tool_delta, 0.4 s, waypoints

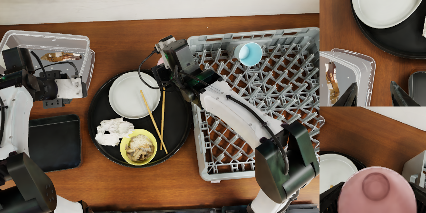R 19 726 423, -27 70 66, 89 -8 44, 75. L -281 736 343, 29 86 41, 10 40 -91, 41. Camera 894, -1 93 36, 100 1 0

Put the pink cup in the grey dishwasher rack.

R530556468489521512495 L544556502496510496501
